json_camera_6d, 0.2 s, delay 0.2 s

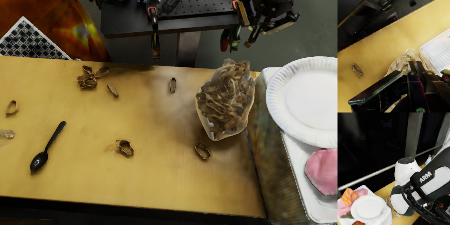R 210 -189 529, -2 44 90, 86 46 -21, 6. Camera 596, 1 -46 -89
{"arm": {"position": [0.210, -0.189, 0.529], "rotation": [0.506, -0.769, 0.391, 0.862, 0.460, -0.212], "gripper": 0.006}}

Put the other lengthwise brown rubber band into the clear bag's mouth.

{"arm": {"position": [0.215, -0.170, 0.520], "rotation": [0.515, -0.758, 0.400, 0.857, 0.462, -0.228], "gripper": 0.000}}
